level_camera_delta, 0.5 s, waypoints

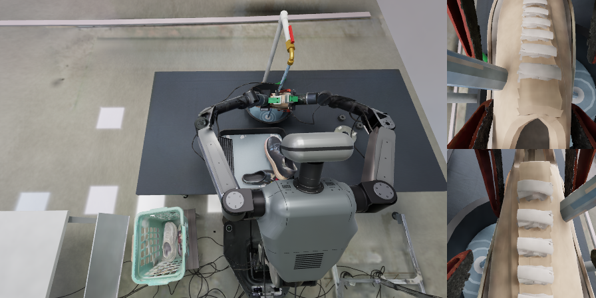R 328 964 663, -80 53 28, -1 -48 88, 90. L 269 962 664, 58 68 44, -1 54 -84, 54. Camera 1166, 0 93 36, 100 0 0

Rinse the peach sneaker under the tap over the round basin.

R494503502501500500501 L500500500500500500461
